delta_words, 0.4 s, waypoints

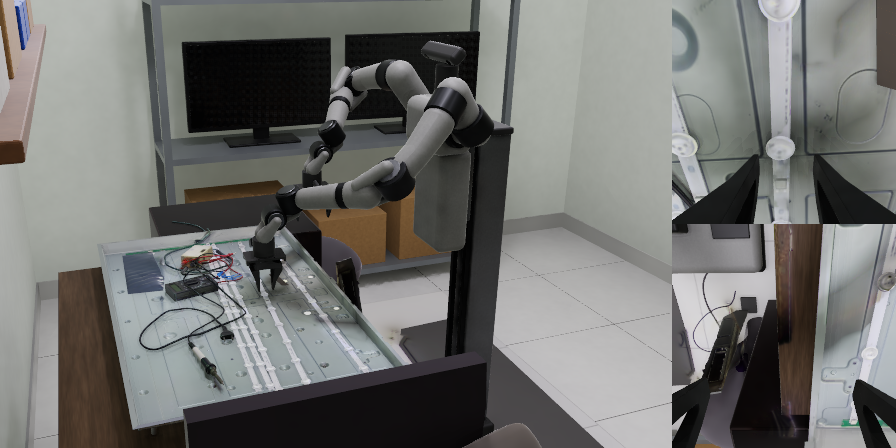R -68 697 1986, 1 100 2, -95 1 -32, 89. L -183 792 1701, 1 100 1, 96 -1 29, 34. Camera 859, 0 34 94, 100 0 0

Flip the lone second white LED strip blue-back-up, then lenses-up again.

L down 19 near 2 tipnear 1 tipleft 1 open 1
